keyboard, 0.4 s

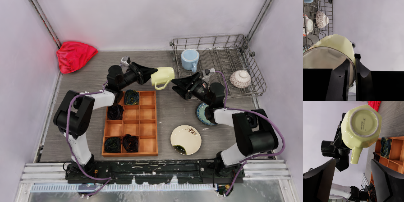R 94 756 517, -74 0 67, 11 99 12, 62. L -4 731 580, 82 -1 57, -6 -100 7, 5. Camera 965, -2 87 49, 100 2 0

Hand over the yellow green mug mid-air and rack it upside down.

R> f1 x1 L> x5
